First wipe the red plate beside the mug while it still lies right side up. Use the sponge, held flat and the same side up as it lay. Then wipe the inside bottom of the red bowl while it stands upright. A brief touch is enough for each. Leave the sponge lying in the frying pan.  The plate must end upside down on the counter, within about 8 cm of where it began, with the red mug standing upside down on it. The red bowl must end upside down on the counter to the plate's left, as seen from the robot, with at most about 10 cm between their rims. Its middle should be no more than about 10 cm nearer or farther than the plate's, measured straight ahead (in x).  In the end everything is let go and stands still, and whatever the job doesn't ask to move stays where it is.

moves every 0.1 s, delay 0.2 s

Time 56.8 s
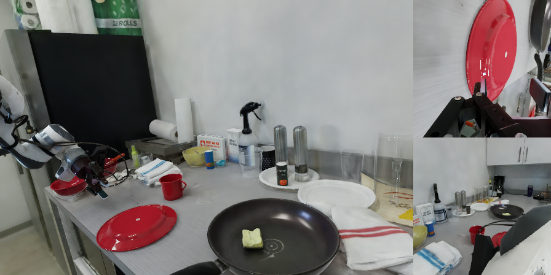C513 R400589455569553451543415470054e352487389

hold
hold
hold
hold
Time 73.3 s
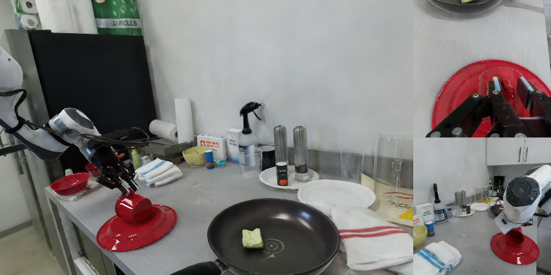C513 R433581431563564456443500418024e362467367

R502499503
R501498502
R500498501504500506500
R498499500507500511500
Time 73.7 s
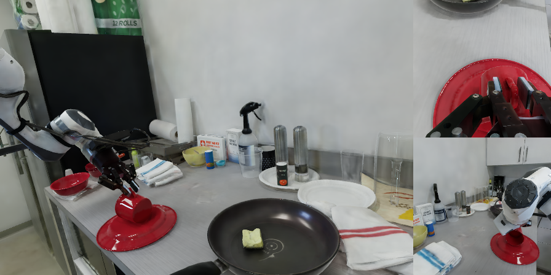C513 R434581431563564456443500418024e363467368

R497498498511500518500
R495495496514499522500
R492494494516499525500
R489494491516499526500
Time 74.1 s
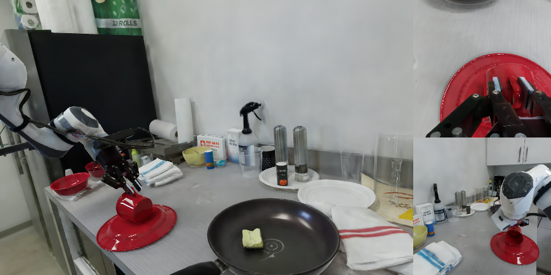C513 R435582434557572461443501418024e364466366

R486495490516498526500
R485496490516498525500
R484497491516498525500
R484497492517497525500
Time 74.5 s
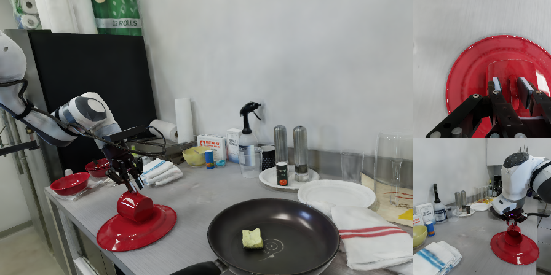C513 R436581435538589474442501419024e368463358

R485497493517497525500
R486497493517497524500
R486497494517498524500
R486497495517498523500
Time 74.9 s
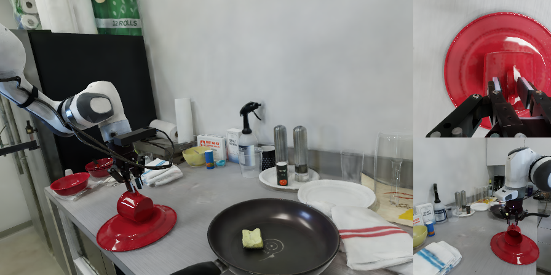C513 R435581435518597487442500419024e371460352

R486497496517497523500
R486497497517497523500
R486497496517497523500
R486497496516497522500
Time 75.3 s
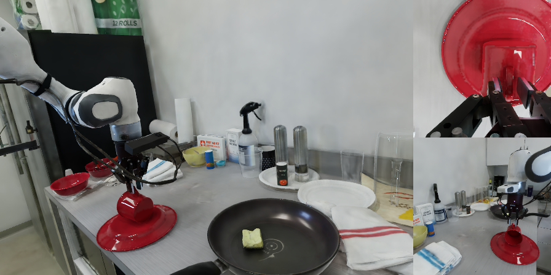C513 R434581435492600505441500419024e373460349

R486498497514497521500
R487498499513497519500
R488499502512497518500
R490498504512497518500
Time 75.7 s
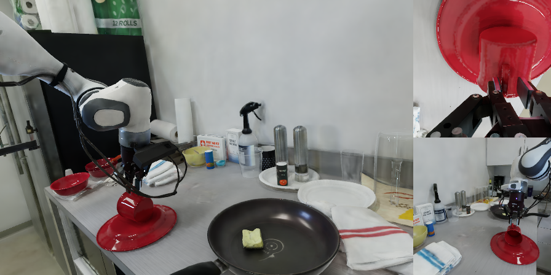C513 R433581434475595519441501419024e375460348

R491499504512497518500
R493499504512497518500
R494499504512497517500
R494499505513497517500
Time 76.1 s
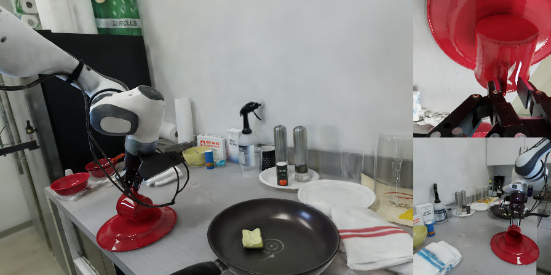C513 R431581433460587529441500419024e379461350

R494498505510497512500
R495497505507497508500
R494495506504497505500
R492493507504497503500
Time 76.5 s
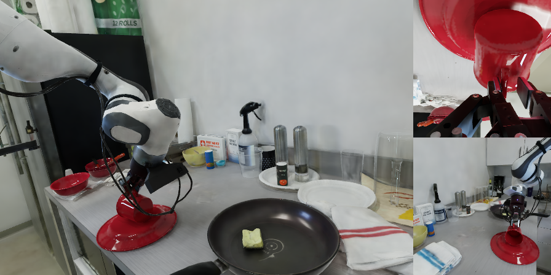C513 R431582433448577537441499419024e384464353

R492493506504498503500
R491493505503498503500
R493495503502498502500
R495497502
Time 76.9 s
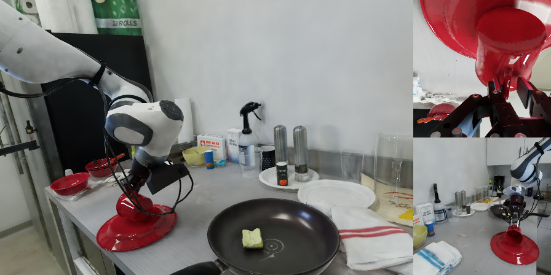C513 R431582434445574538442499418024e385465354

R497499501
hold
hold
hold
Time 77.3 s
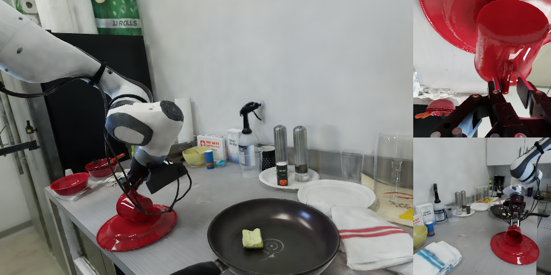C513 R429581435444573538444500417024e385465354

hold
hold
R500500499500500500477
R500500499500500500477
R500500499500500500480
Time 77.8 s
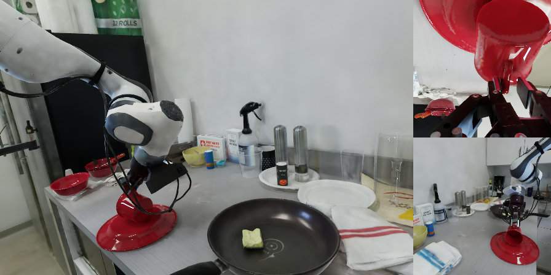C513 R429581435444573538444500417022e385465354

R500500499500500500489
R500500499500500500491
R500500499500500500491
R500500499500500500491
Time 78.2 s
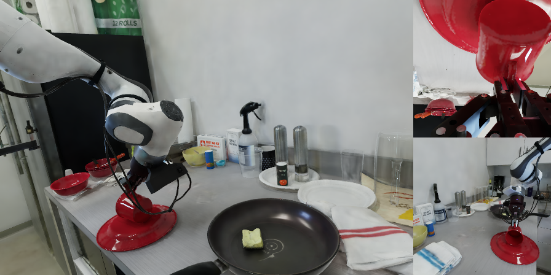C513 R429581435444573538444500417009e384465354

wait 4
R497491502497500495491
R495482503493500490491
R492480505488500483491
R490479506485501478491
R488481506485502476491
R487485504485503475491
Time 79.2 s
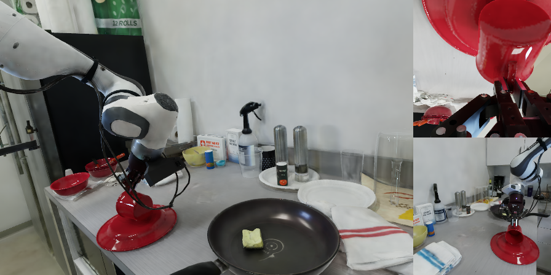C513 R429579436449580532445499416009e382463353

R489490503486503475491
R491493502486503475491
R492496503487502475491
R494497504487502475491
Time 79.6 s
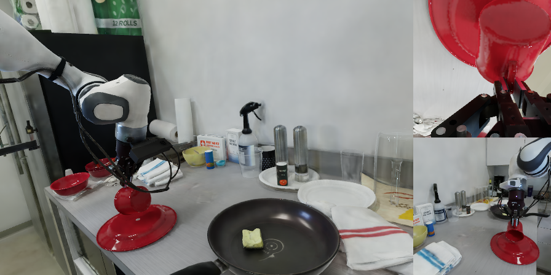C513 R425576437470594517445497416009e374460348

R495499506488502475491
R495500507488502475491
R496502508488502475491
R497504509489501475491
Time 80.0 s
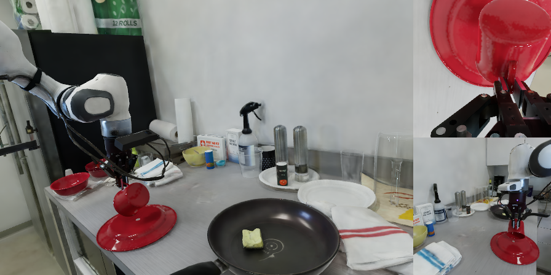C513 R423578437492600500445496417009e370459348

R498508509488501475491
R499511509488501475491
R500513509487501475491
R501513511486501475491
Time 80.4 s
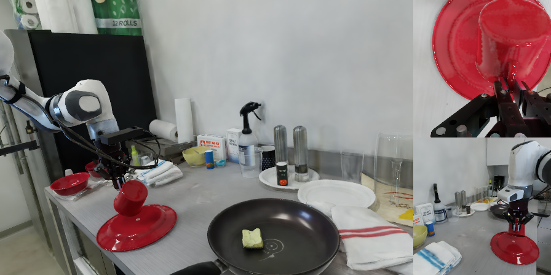C513 R421580438516598486444497417009e368459351

R503512513487501475491
R504512515487501476491
R504512515489501477491
R505512515490501479491
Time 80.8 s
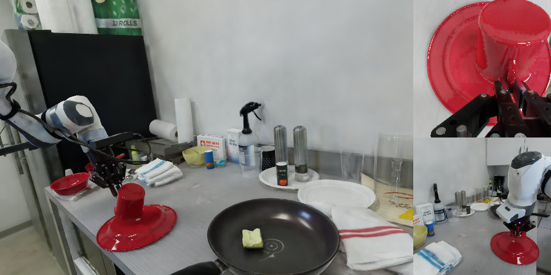C513 R420586436537589472444497417009e366462359

R505512515491500481491
R505510515493500483491
R505508514495500485491
R504504514497500489491
